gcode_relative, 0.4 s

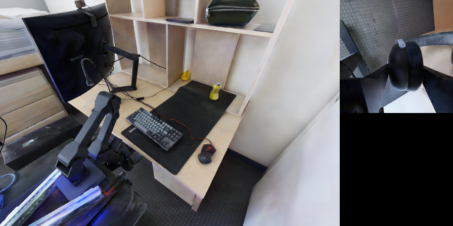R 199 11 -154, 38 1 -92, 88 -30 36, 46. Camera -6 -467 618, 63 42 -65, 56 -83 0

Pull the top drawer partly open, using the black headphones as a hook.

G91 G1 X-5.4 Y-2.4 Z0.6 A-3.7 B1.1 C0.3 S1.9
